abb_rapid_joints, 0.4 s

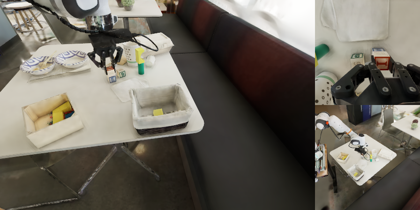R joints -20 39 5 -106 -6 145 -59, 614 -164 54, 0 0 -100, -75 67 0, 31. Camera 114 -511 408, 70 18 -69, 28 -96 2
MoveAbsJ [-20.1,38.9,5.3,-106.3,-6.2,145.3,-59.3], vmax, fine, tool0;
g_MoveTo 30.9;

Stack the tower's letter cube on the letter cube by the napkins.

MoveAbsJ [-20.1,38.9,5.3,-106.3,-6.3,145.3,-59.4], vmax, fine, tool0;
g_MoveTo 59.0;
